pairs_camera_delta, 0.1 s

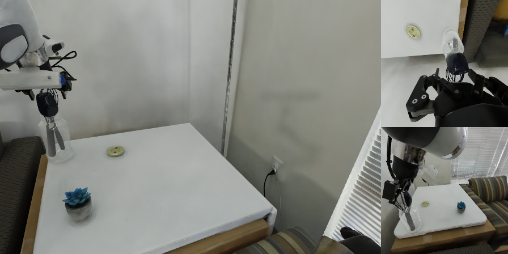R -459 -94 757, -20 56 81, -96 8 -28, 87. Camera 495, 5 -89 -45

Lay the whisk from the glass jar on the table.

position x=-3 y=+1 z=+2 rotation rx=+0.0 ry=+0.2 rz=-0.5 grip=-39
